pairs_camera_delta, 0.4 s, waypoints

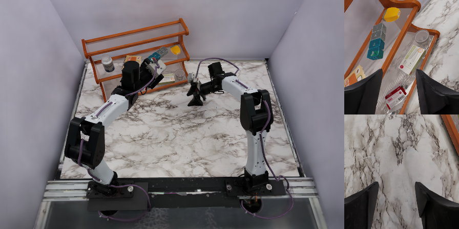R 87 -82 1061, -88 26 39, -5 -88 48, 60. L -77 -198 945, 57 -57 60, 66 75 9, 54. Camera 962, 1 -49 -87

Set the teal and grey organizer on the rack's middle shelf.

done
